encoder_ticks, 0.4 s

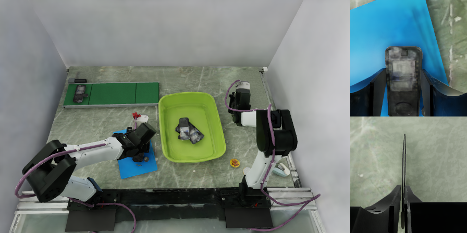R joints 1 106 47 24 9 3, 452 -326 36, 82 -16 -54, -15 -99 5, 5. L joints -48 80 37 -18 -28 -36, 236 138 38, 64 0 -77, -6 -100 -5, 46. Camera -184 8 942, 53 -3 -85, -2 -100 2
2057,3249,2585,2324,2154,2082,5,1505,2964,2467,1845,1732,1644,46

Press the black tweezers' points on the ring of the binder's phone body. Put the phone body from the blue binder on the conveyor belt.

2063,3318,2564,2488,2175,2114,0,1505,2964,2467,1845,1732,1644,30
